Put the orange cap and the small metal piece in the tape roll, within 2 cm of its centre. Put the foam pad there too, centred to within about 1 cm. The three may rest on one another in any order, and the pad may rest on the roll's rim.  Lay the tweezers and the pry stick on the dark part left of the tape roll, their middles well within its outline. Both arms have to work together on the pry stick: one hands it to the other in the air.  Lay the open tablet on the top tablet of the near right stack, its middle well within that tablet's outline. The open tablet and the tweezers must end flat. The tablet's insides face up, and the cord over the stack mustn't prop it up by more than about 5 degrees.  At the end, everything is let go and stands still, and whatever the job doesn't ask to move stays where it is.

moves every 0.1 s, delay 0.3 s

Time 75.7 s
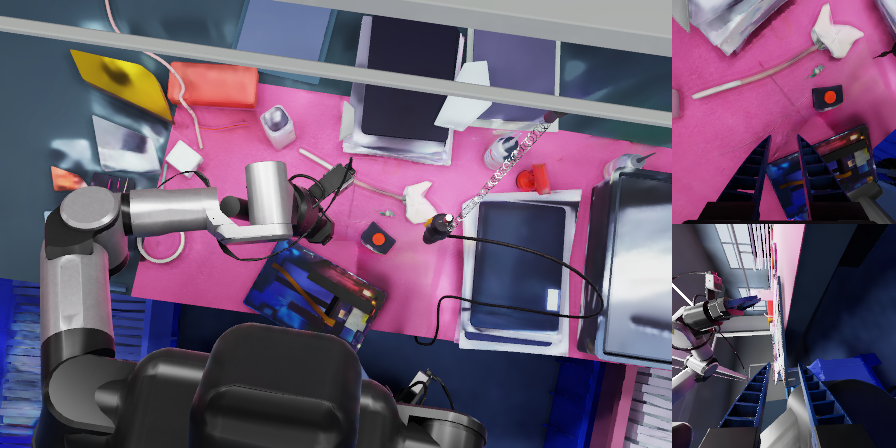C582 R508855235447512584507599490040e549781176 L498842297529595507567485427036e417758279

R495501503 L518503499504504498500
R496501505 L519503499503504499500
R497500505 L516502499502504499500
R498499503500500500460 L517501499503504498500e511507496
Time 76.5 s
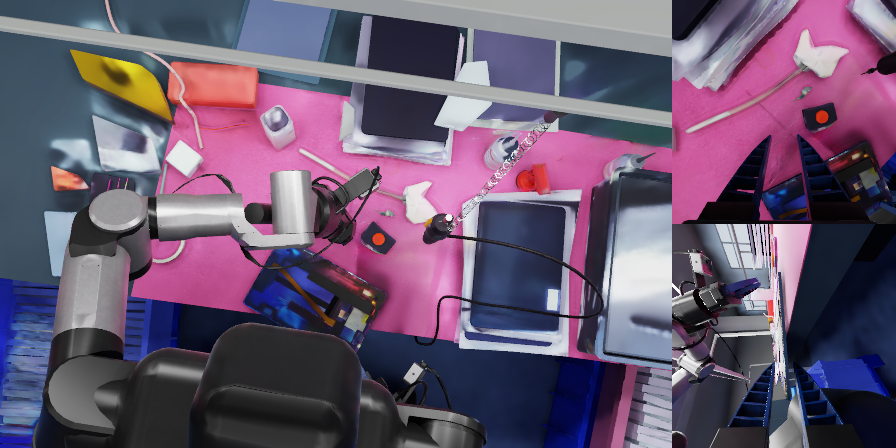C582 R506855238447512584507599490012e549781177 L510844300532594513559491420036e426761278

R500502499499500500490 L519503498503504499500
R500502499 L519503499503504499500
R500502499 L516502498503504498500
R500502499 L516502498503504498500
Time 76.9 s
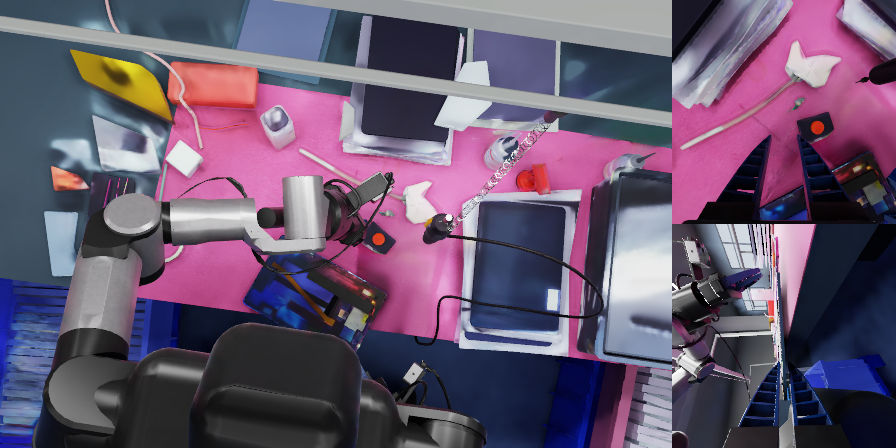C582 R506854238447512584507599490011e549781177 L515846301534593516556494417036e430762277

L517502498503504499500
L519502498503504499500
L519502499503504498500
L519502499503504498500
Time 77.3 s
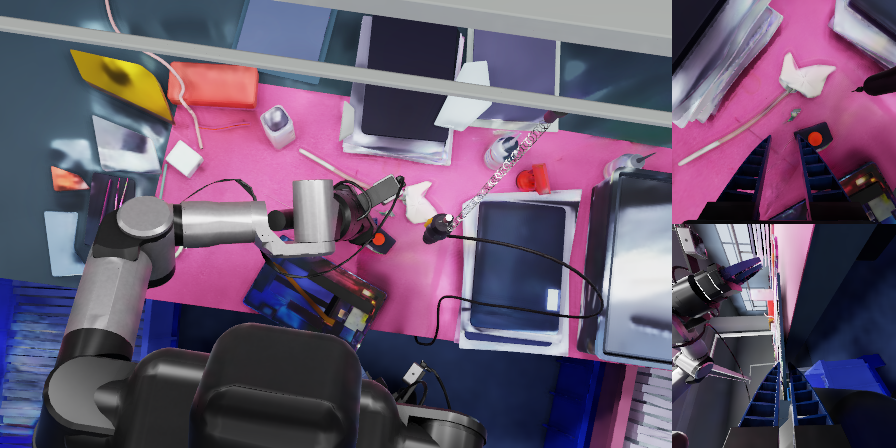C582 R506855238447512584507599490012e549781177 L520847302536591519552497415036e434763276

L515502498503504499500
L510500496
L505500496
R501495497 L505499496
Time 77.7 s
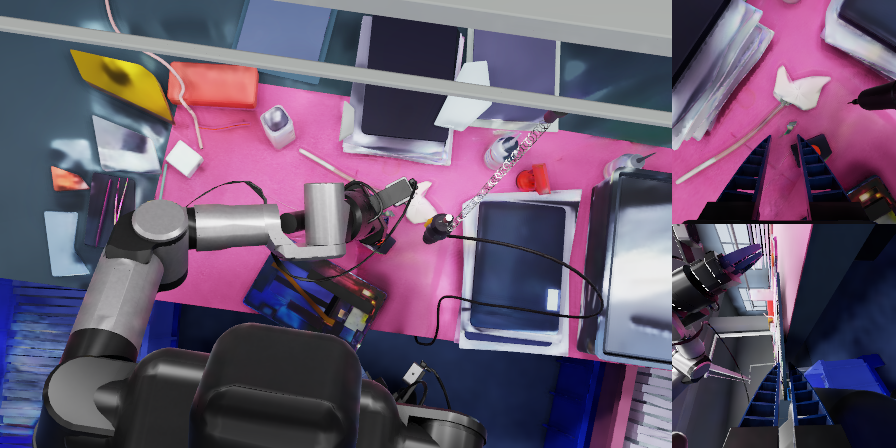C582 R506855238447512584507599490012e549781177 L526848303538590521548500412036e438763275

R502490495499500499490 L505499496
R503487494 L504499496
R503487496e515487486 L504500496
R503487498500500500490e514489489 L503500497
